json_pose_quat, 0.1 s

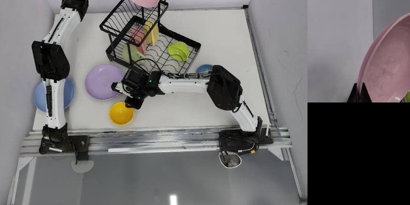R 170 112 75, 5 50 -87, -93 34 14, 40. L 598 125 374, 48 -88 4, -87 -48 -12, 6. Camera -240 3 1009, 40 0 -92, -4 -100 -2
{"right": {"position": [0.170, 0.112, 0.075], "rotation": [0.165, -0.538, 0.803, 0.198], "gripper": 0.040}, "left": {"position": [0.598, 0.125, 0.374], "rotation": [0.330, 0.573, -0.387, 0.642], "gripper": 0.006}}

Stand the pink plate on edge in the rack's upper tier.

{"right": {"position": [0.171, 0.125, 0.054], "rotation": [0.168, -0.536, 0.802, 0.202]}, "left": {"position": [0.598, 0.127, 0.334], "rotation": [0.341, 0.568, -0.396, 0.635], "gripper": 0.000}}
